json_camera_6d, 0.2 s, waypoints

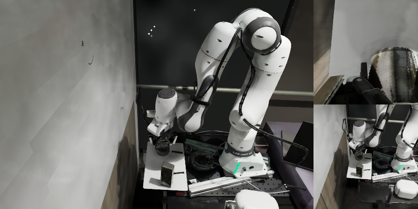R 27 216 1091, -4 76 65, 99 -4 11, 59. Camera 893, 0 -83 -56
{"arm": {"position": [0.027, 0.216, 1.091], "rotation": [-0.114, -0.647, 0.754, 0.993, -0.043, 0.114], "gripper": 0.059}}

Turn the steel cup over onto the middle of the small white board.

{"arm": {"position": [0.036, 0.225, 1.078], "rotation": [-0.115, -0.509, 0.853, 0.993, -0.042, 0.109], "gripper": 0.030}}
